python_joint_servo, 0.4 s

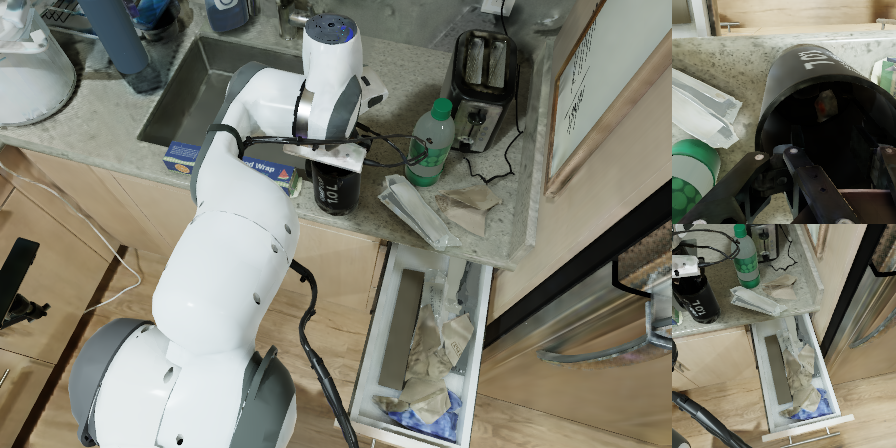R joints 5 36 5 -71 -4 111 0, 743 114 175, 8 1 -100, -17 99 -1, 41. Camera 274 -125 942, 39 20 -90, 46 -89 0
arm.servo_j([0.090, 0.630, 0.094, -1.232, -0.074, 1.930, 0.002])
arm.gripper.move(0.041)

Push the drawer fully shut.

arm.servo_j([-0.004, 0.327, 0.102, -1.607, -0.034, 2.032, -0.107])
arm.gripper.move(0.052)
